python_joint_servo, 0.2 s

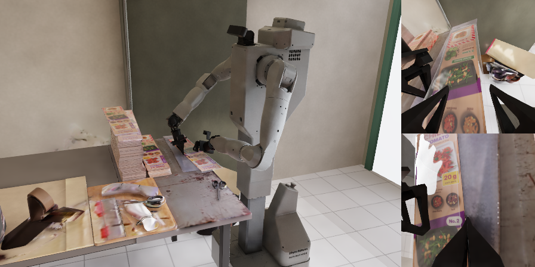R joints -14 -66 51 102 -14 -16 57, 364 -270 18, -15 53 -84, 98 -3 -19, 0. L joints 23 21 -89 -100 6 24 -3, 252 -273 26, 24 -83 -51, -94 -7 -33, 79. Camera 981 1690 899, -33 -88 -34, -94 35 0
right.servo_j([-0.244, -1.151, 0.890, 1.774, -0.241, -0.280, 1.000])
right.gripper.move(0.000)
left.servo_j([0.408, 0.368, -1.545, -1.753, 0.107, 0.421, -0.045])
left.gripper.move(0.079)

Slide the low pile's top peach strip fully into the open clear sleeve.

right.servo_j([-0.241, -1.153, 0.888, 1.778, -0.243, -0.278, 0.994])
left.servo_j([0.413, 0.368, -1.536, -1.742, 0.111, 0.417, -0.047])
left.gripper.move(0.080)
